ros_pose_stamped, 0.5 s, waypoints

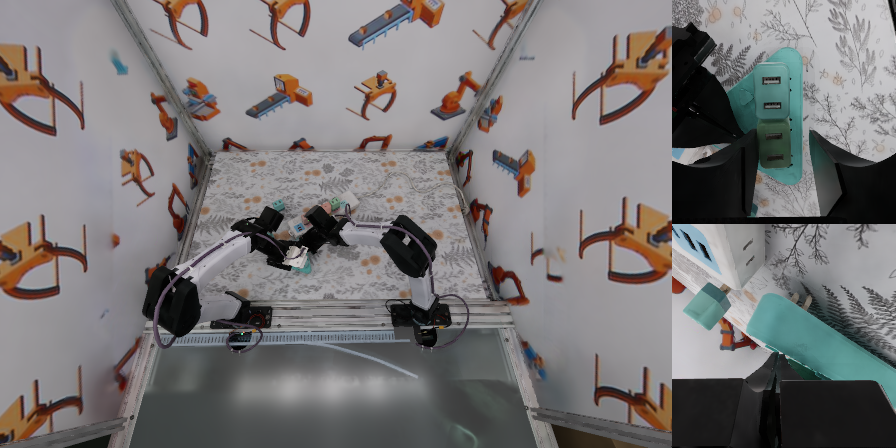R 237 129 52, 15 63 -76, -65 -52 -56, 0. L 180 145 73, -7 -54 -84, -92 35 -15, 44. Camera -160 -4 943, 48 -2 -87, -2 -100 1
right_pose: {position: {x: 0.2366, y: 0.1288, z: 0.0520}, orientation: {x: -0.870, y: 0.350, z: 0.054, w: 0.343}}
right_gripper: {position: 0.0000}
left_pose: {position: {x: 0.1803, y: 0.1455, z: 0.0728}, orientation: {x: 0.526, y: -0.801, z: 0.217, w: 0.188}}
left_gripper: {position: 0.0443}

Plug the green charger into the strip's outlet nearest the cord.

right_pose: {position: {x: 0.2346, y: 0.1230, z: 0.0471}, orientation: {x: -0.873, y: 0.356, z: 0.052, w: 0.330}}
left_pose: {position: {x: 0.1883, y: 0.1455, z: 0.0670}, orientation: {x: 0.531, y: -0.800, z: 0.216, w: 0.179}}
left_gripper: {position: 0.0441}
